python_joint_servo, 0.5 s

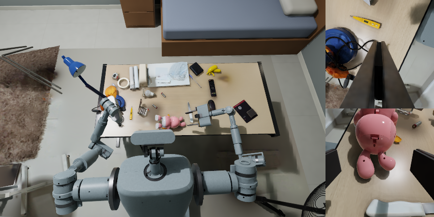R joints 151 -59 -106 -71 90 89 -95, 441 -246 87, 1 82 -57, 99 7 12, 88. L joints -150 -94 127 -119 -15 134 27, 455 236 228, 13 -6 -99, -96 -26 -11, 0. Camera 23 -27 1402, 36 -2 -93, -5 -100 0
right.servo_j([2.640, -1.025, -1.847, -1.232, 1.573, 1.547, -1.652])
right.gripper.move(0.088)
left.servo_j([-2.625, -1.641, 2.211, -2.082, -0.266, 2.333, 0.479])
left.gripper.move(0.000)

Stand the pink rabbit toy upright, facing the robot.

right.servo_j([2.696, -1.041, -1.849, -1.086, 1.555, 1.638, -1.823])
left.servo_j([-2.632, -1.639, 2.207, -2.074, -0.272, 2.338, 0.484])
